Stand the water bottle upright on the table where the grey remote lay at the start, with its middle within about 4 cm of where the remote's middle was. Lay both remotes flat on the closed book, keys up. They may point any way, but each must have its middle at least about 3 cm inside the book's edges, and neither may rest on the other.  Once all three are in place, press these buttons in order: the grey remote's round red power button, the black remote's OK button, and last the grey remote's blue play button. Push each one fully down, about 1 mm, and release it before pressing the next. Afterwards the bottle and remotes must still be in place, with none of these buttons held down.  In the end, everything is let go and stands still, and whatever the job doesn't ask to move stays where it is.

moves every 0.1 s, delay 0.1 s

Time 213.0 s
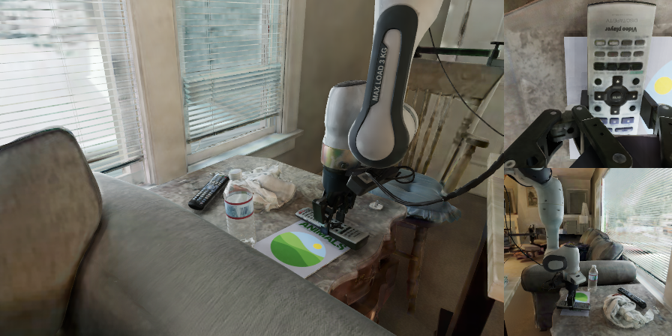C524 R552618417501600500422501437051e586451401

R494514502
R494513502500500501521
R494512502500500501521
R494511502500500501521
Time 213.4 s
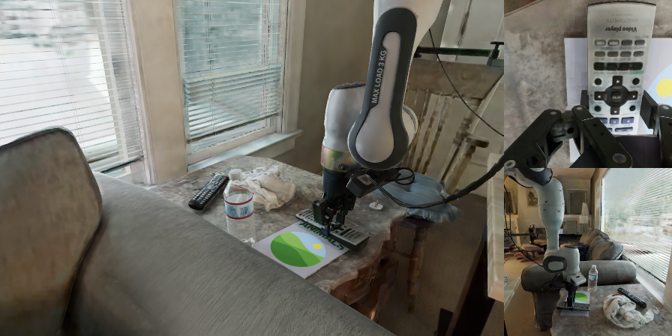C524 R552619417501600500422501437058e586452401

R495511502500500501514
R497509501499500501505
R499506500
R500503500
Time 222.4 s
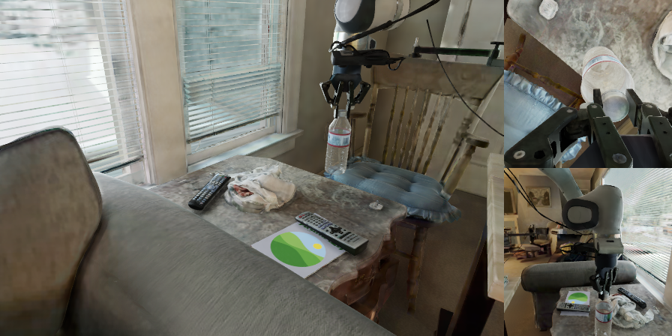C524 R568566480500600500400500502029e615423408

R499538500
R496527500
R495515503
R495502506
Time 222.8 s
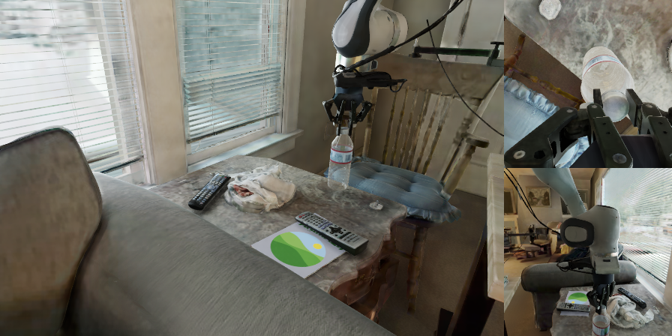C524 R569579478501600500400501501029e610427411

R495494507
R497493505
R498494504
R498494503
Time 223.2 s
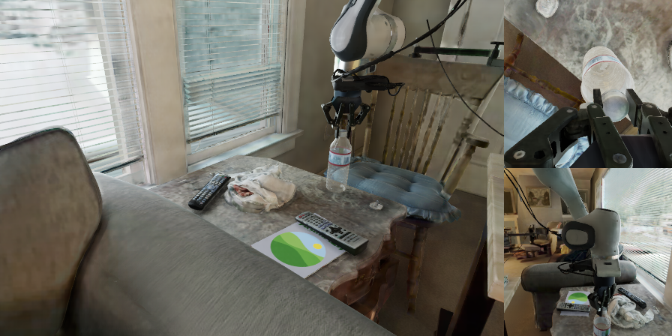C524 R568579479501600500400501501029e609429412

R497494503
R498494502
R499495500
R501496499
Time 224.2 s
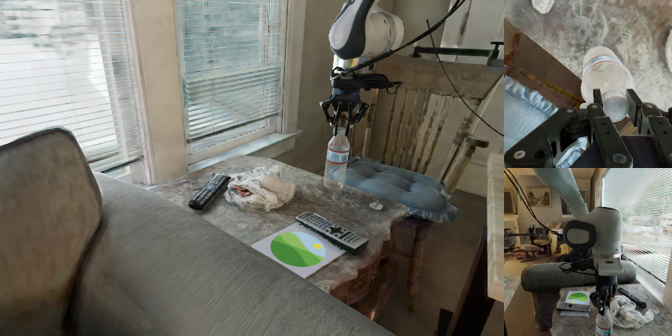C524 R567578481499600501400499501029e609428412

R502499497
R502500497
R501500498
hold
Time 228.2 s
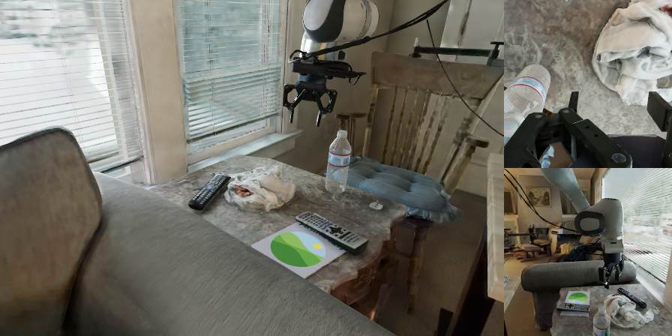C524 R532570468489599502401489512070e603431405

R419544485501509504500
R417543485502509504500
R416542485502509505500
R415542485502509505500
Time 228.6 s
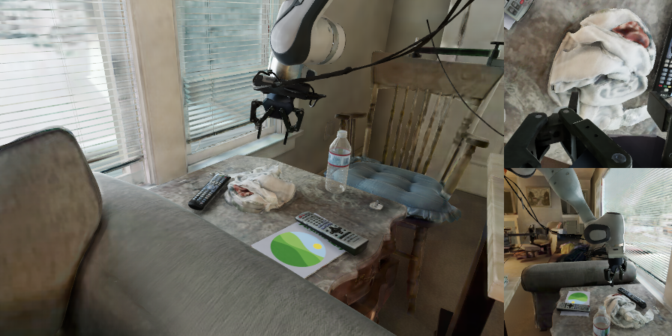C524 R509581462485599503403484520070e591445404

R415542484502509505500
R417543485502509505500
R420544486502509505500
R433548489501507503500
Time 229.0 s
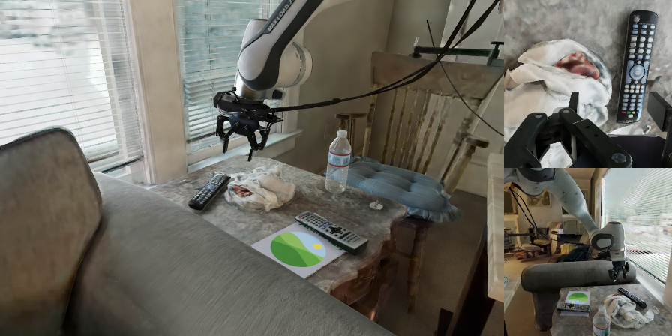C524 R486590456479597507407477528070e582462402

R445551493500505502500
R462550499
R474546503
R484536505
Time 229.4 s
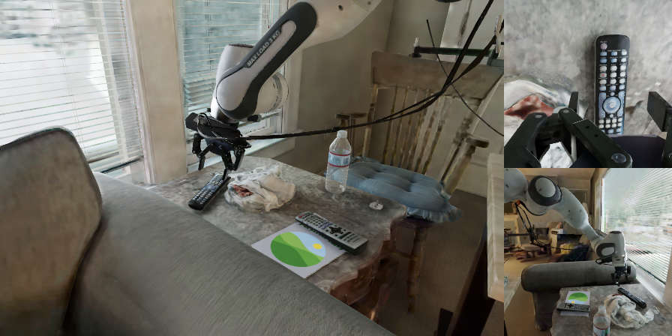C524 R473603454476597508409474532070e578479402

R490527505
R494516503
R497509501
R499506499
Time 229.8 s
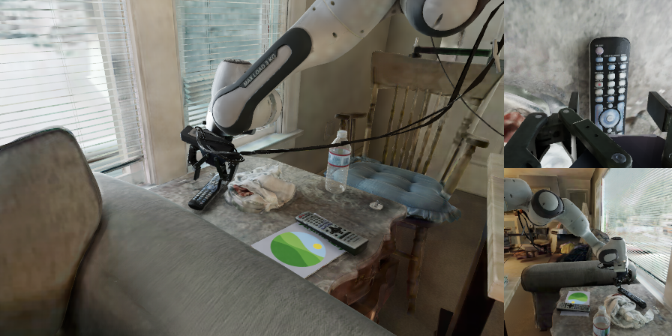C524 R470608455475596508409473532070e577488403

R501505498500500497500
R503506498500500497500
R504506499500500496500
R504506499500500497500
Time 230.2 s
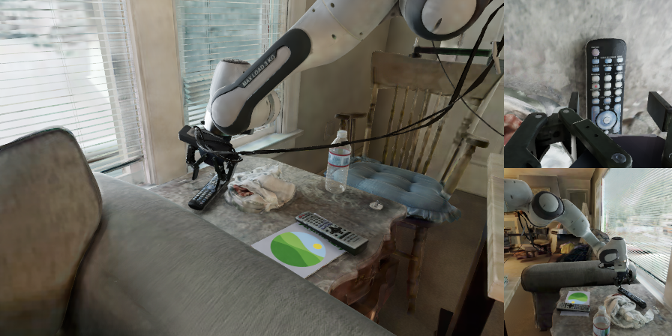C524 R470609455476597507409475533070e577490403

R502504500
R501502499
hold
hold
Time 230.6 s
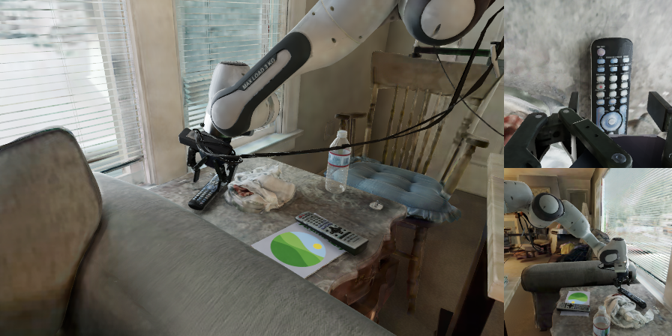C524 R470610455477597508409476533070e577491403

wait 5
R499506501
R497512501
R494517502
R492521503500501501500
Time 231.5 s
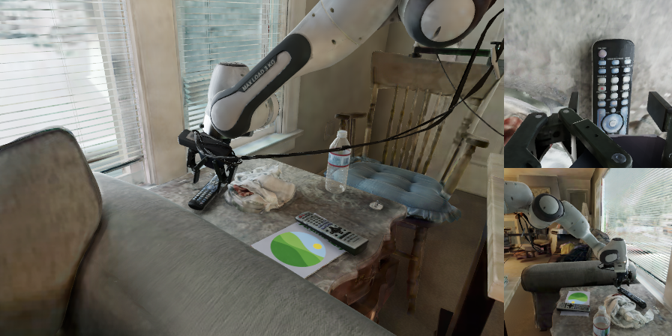C524 R470611454478597508408477533070e578493403

R491523504
R490524505
R490521506
R489518506
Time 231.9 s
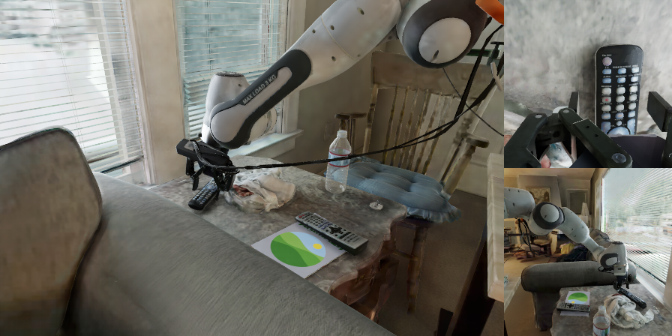C524 R469618454479597508409477533070e579502405

R491512506
R492507505
R494503504
R495501504
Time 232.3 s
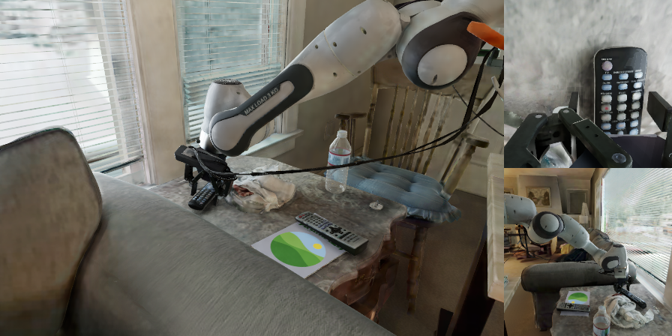C524 R467620455478597509409477533070e581508406

R497500503500501502460
R498500504500501502460e502502504
R499500503500501501460
R499500502500500502460
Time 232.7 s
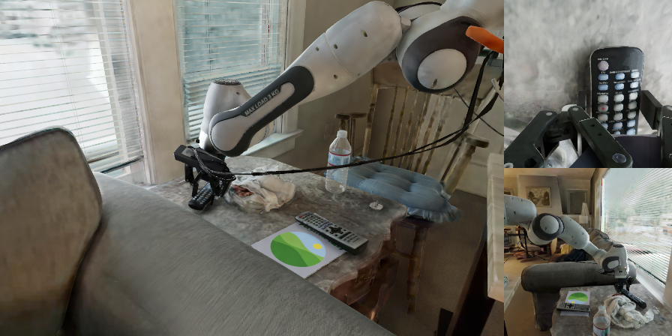C524 R467620456478597509409476534048e581509407

R498501500499500502460
R498501499499500502460
R499501499500499501460
hold
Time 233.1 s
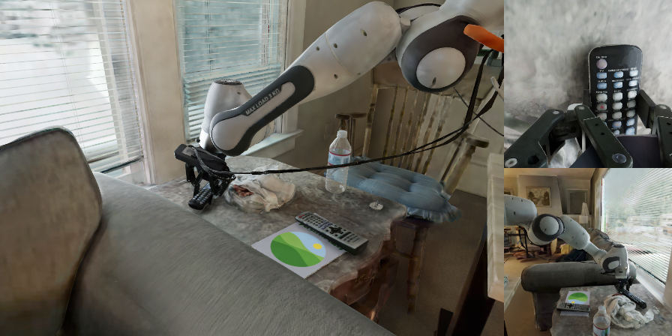C524 R467620456477597508410475535048e581510407

hold
hold
hold
R501488499
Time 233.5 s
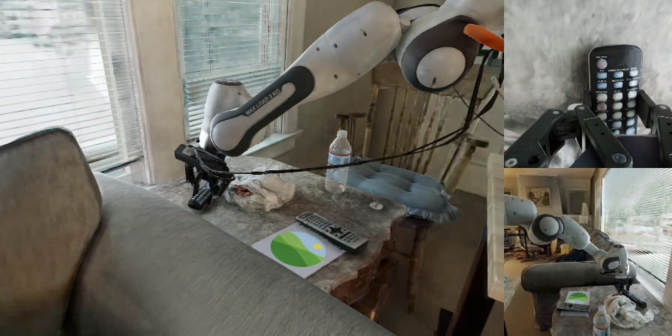C524 R466620456476597509409475534048e581509407

R501476500
R502451499
R503427498
R513411489498498498490
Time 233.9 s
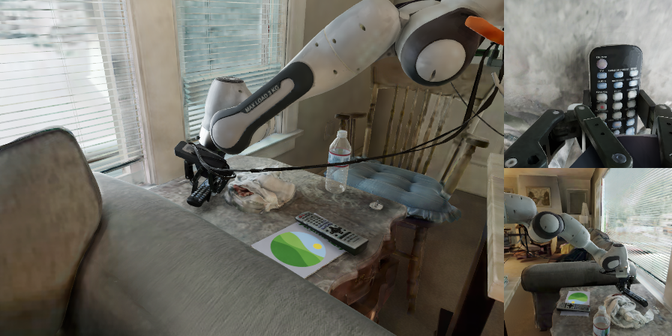C524 R464614457474596510410472532048e580501406

R525405480498496497490
R552433462497487496490
R584469445496480493490
R617512434496476489490
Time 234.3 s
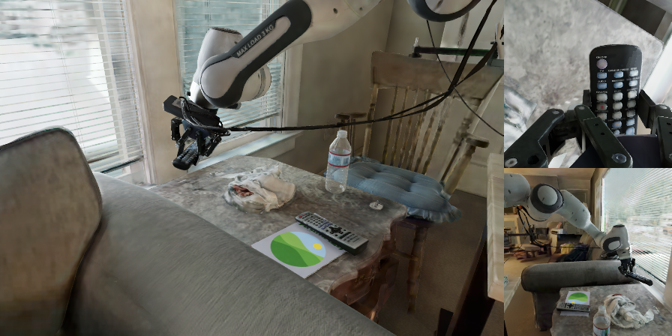C524 R456581452464593509409462519048e579478403

R645546430496474485490
R660560427497472484490
R665558424497471484490
R664549425498470485490
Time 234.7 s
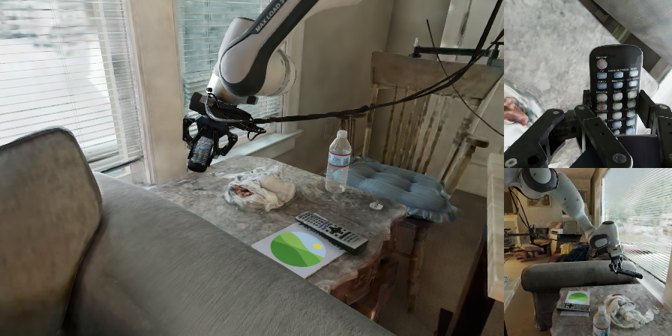C524 R475587435464593501407464492048e583459403

R659538427498470486490
R645524433499471489490
R622507441500471493490
R599496450501471497490
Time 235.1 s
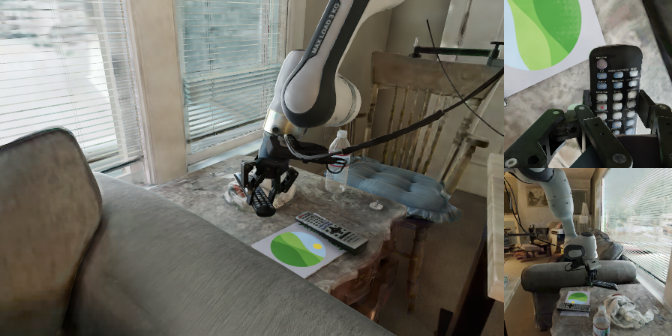C524 R514602411476596489411474463048e590449408

R587494456501471499490
R569507470501478499490
R554521482501485499490
R533529496501493499490
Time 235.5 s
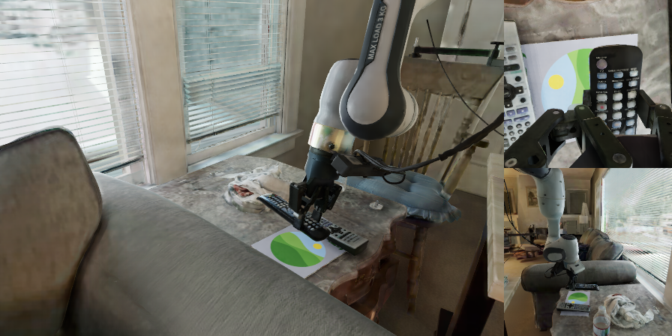C524 R535605397480597483424474441048e593447414

R517535503
R507530507
R501523510
R498514512
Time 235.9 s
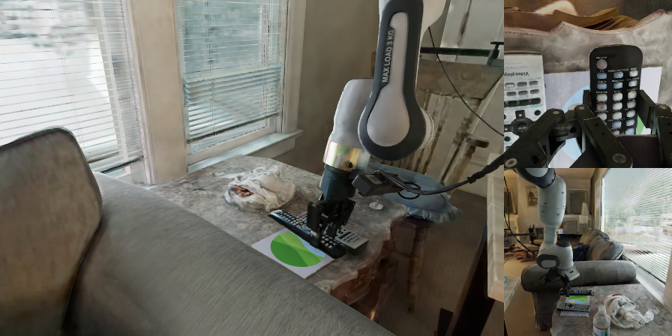C524 R540614394481597482426474438048e591453417

R498507514
R499503514
R500501514
R501501514
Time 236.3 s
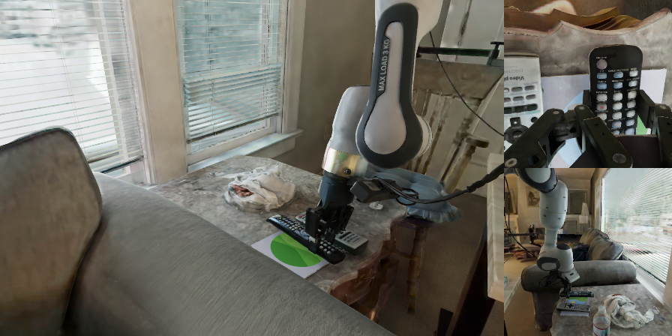C524 R539615394481596482426474438048e590455418

R501501514
R502501513
R501501509
R501500504
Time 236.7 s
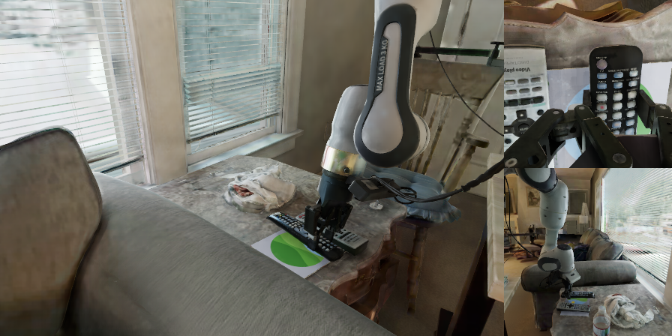C524 R540616398481597483425474439048e590455418

hold
R500499498
R500499498
R500499498
R500499498
R500499498
R500499498
R500499498
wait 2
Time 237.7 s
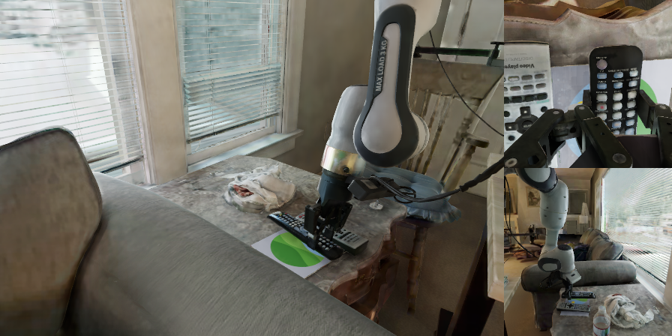C524 R540616398481597483425475439048e590455418

hold
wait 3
R501503501
R501506501
R501509501
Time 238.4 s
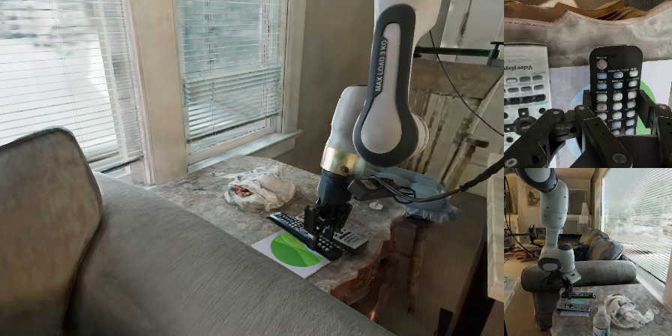C524 R540616397481597483425475439048e590455418

R500511500
R500513500
R499515499
R499515499
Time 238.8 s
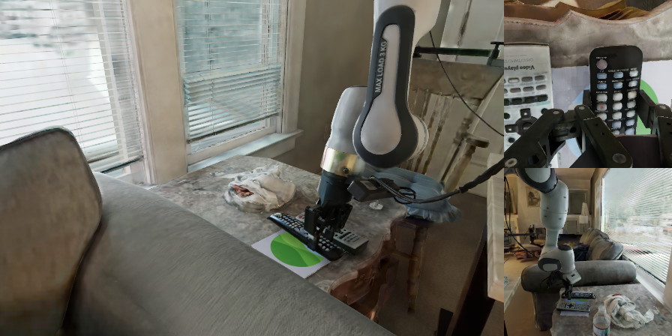C524 R540617398481597483425475439048e590456418

R499515500
R499513500
R499511500
R499509500501499501519
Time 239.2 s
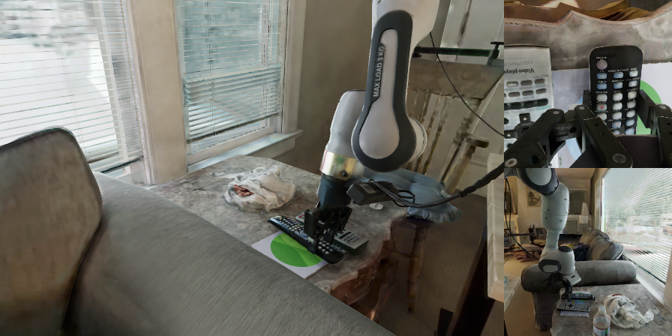C524 R540618397482597483424475439048e589458418

R499508500501499501519
R499508500501500501519
R499507500501500501512
R500505501
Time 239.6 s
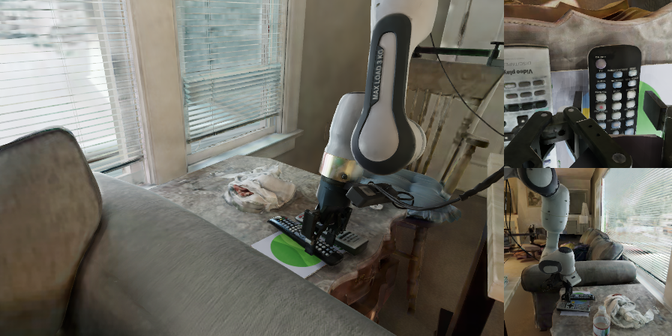C524 R540620397481597484425475439067e589459418

R500503501
hold
hold
hold
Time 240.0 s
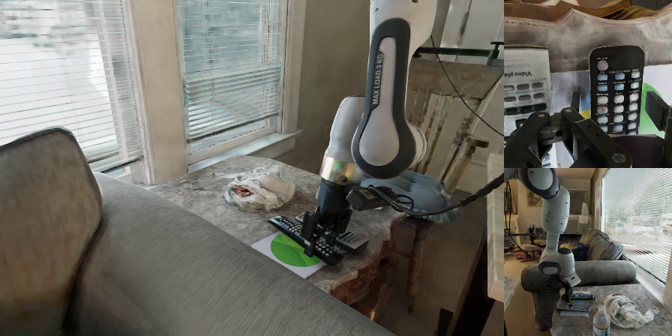C524 R539621397481597484425475439067e589459418

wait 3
R503489502
R505479503
R508459510
R512441515
R507446538502500493500
R502459556504501487500
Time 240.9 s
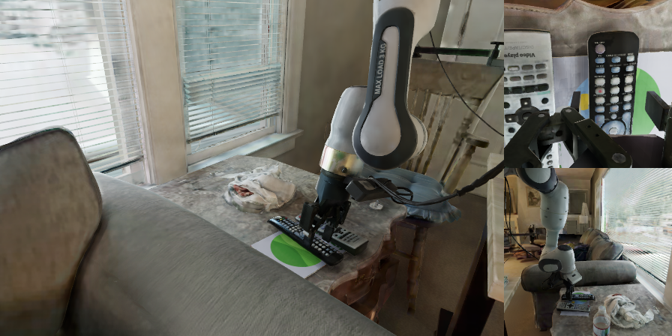C524 R539613402480597486425476438067e591453416

R495472568506501484460
R486482568506502484460
R483493555506502486460
R485503546505502487460
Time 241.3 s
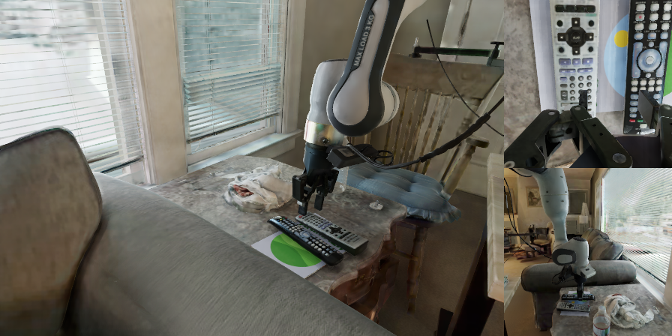C524 R536607425494600494423492437044e592446409

R491516530503502490460
R496528517501501493466
R500530506499501495476
R502527500498501496486
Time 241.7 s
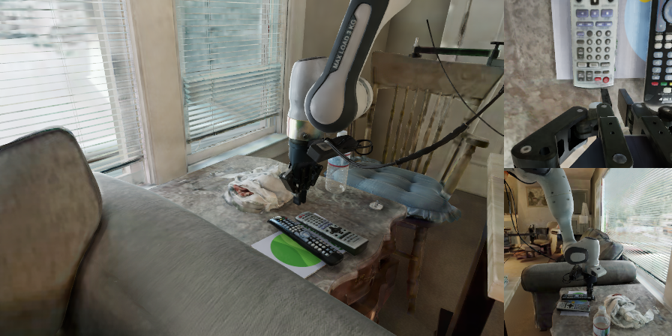C524 R533610434501600498422499437004e588450406

R502518498498502497500
R501509497498502498500
R500503497
R501500497
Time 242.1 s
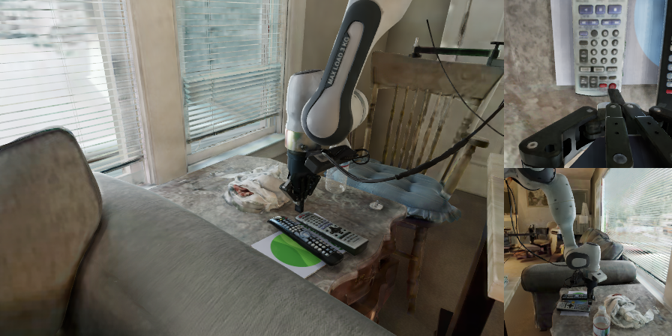C524 R533615434502600498422500437000e586454407

R502499497
R503500496
R503500496
R502499497
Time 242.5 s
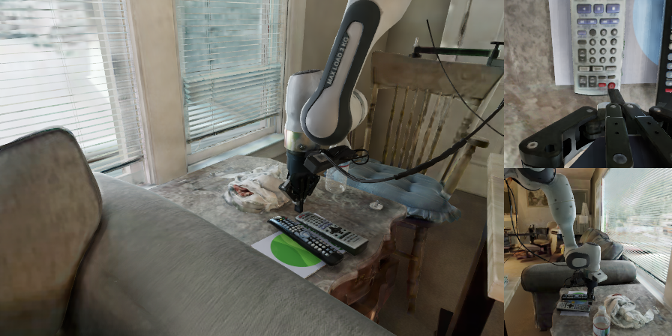C524 R533615434503600497421500438000e586454407

R501499498
hold
hold
hold
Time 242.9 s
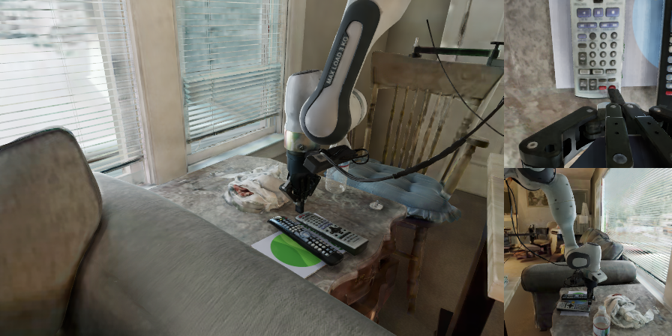C524 R534615433503600497421501439000e586454407

hold
hold
hold
hold
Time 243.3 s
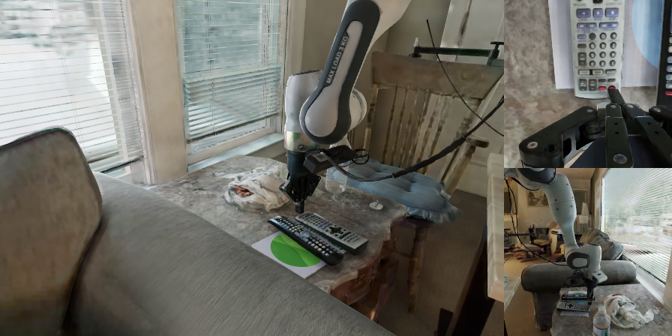C524 R533615433503600496421500439000e586454407

hold
R500501499
R500504499500498500500
R500506499
R501508499
R501510500
R501512501
R500513502
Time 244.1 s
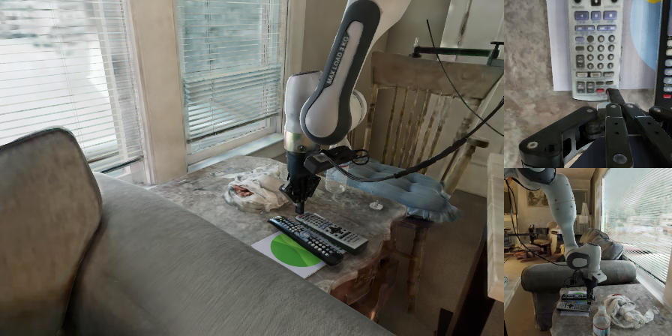C524 R534616432504600496422500438000e586455408

R499513502
R498514502
R498514502
R498513502
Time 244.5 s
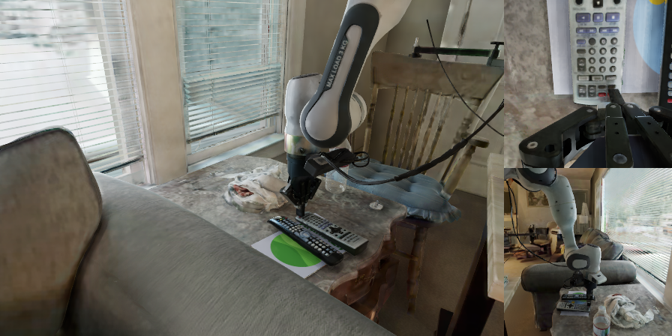C524 R534618432504600495421500438000e586456408

R498511503
R498510503
R498509502
R498509502
R498509502
R499509502
R499509502
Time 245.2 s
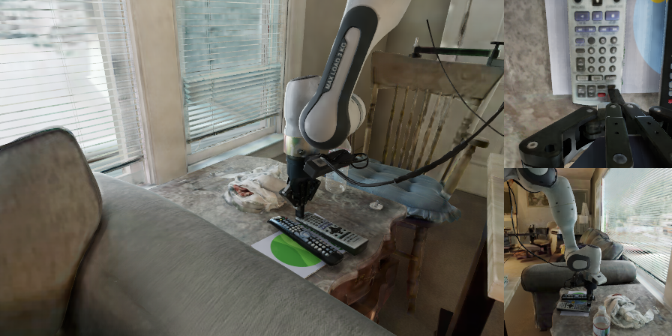C524 R534618432504600495421500438000e586456408

R500509502
R500509502
R500497502
R500485502
R500471492
R500458482
R502460466
R505466453
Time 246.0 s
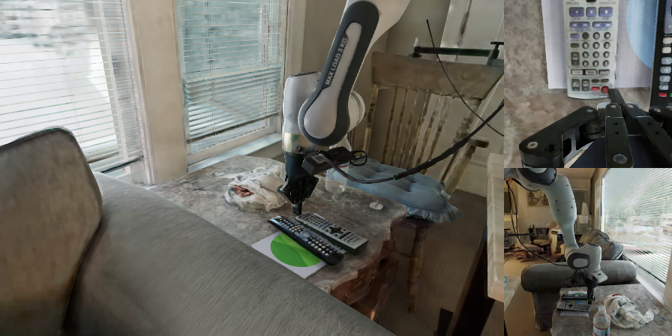C524 R531613429502600496423499437000e586453405

R509475445
R510483446
R510487453
R508489462501503500500
